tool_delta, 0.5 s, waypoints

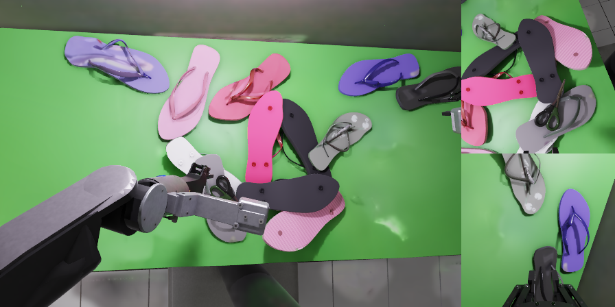R 573 642 151, -13 98 16, -22 -18 96, 21. L 54 659 -18, 43 90 6, -17 15 -97, 31. Camera 848, 15 99 7, 99 -15 0

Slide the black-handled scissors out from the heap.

R646486428504549545501 L530542583494498555501
